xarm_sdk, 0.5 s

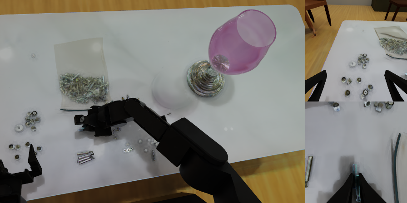R 502 176 16, -1 64 -77, 100 2 0, 11. L 438 381 125, 93 1 -36, 2 -100 2, 99. Camera 306 137 920, 27 -22 -94, -18 -97 18
right.set_servo_cartesian([501.9, 176.2, 16.3, 179.9, -39.9, 91.2])
right.set_gripper_position(92)
left.set_servo_cartesian([437.9, 380.6, 124.7, 176.9, -68.8, 4.2])
left.set_gripper_position(842)

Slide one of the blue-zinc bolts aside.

right.set_servo_cartesian([482.7, 127.1, 48.2, 179.4, -41.2, 83.0])
right.set_gripper_position(211)
left.set_servo_cartesian([437.8, 380.4, 124.5, 176.7, -68.8, 4.4])
left.set_gripper_position(841)
